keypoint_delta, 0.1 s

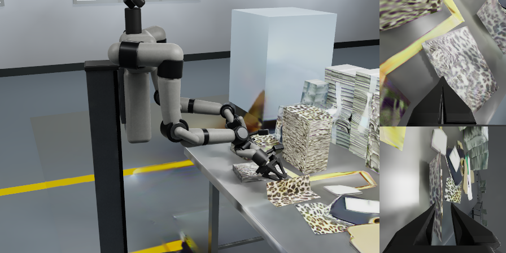R 352 764 1523, 71 54 -46, 22 -79 -57, 33. L 287 796 1756, 48 80 -37, -28 -26 -92, 0. Base. Camera 834, 0 34 94, 100 0 0

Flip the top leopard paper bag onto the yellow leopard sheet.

R500501500498503502500496497 L500500500500500500500500500 B500500500
